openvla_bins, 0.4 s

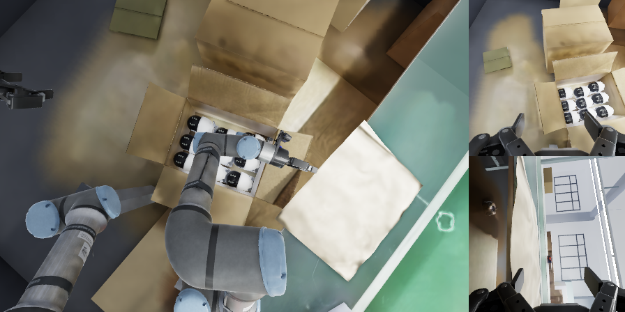R 300 55 856, 93 36 3, 3 0 -100, 87. L -474 -171 538, 23 -33 92, 88 48 -5, 88. Camera 952, 0 -8 -100

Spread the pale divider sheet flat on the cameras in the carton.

128 125 142 124 128 121 254 128 128 128 128 128 128 255
